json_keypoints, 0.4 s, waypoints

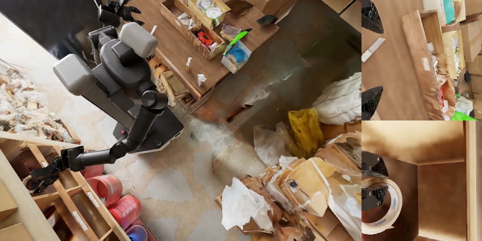R -820 -122 1068, -95 2 -31, 2 100 1, 15. L 374 445 990, 74 -32 -59, -38 -92 1, 92. Camera -106 -552 2208, 15 18 -97, 76 -65 0
{"right": {"points": [-706.2, -125.0, 1105.0, -820.7, -139.9, 1067.7, -819.9, -104.7, 1067.9]}, "left": {"points": [284.8, 482.7, 1061.0, 352.4, 392.8, 991.0, 395.4, 496.6, 989.4]}}

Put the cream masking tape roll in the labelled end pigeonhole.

{"right": {"points": [-721.9, -124.7, 1071.3, -829.9, -132.1, 1018.7, -829.5, -112.1, 1018.7]}}
